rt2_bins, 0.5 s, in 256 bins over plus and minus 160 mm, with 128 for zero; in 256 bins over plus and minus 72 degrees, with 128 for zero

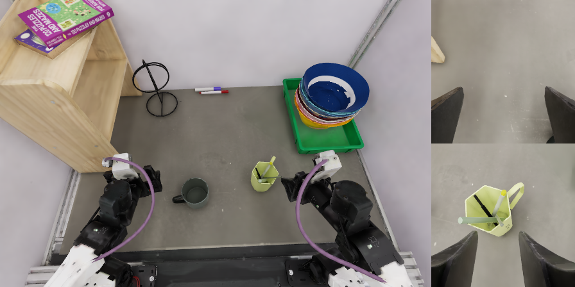R 242 -218 200, 87 32 -39, 27 -95 -17, 44. L 293 239 144, 92 -2 -39, 5 -99 16, 86. Camera 12 7 834, 49 -1 -87, -3 -100 -1

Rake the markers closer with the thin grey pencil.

0 140 138 99 130 127 126 126 128 128 128 128 128 128 0
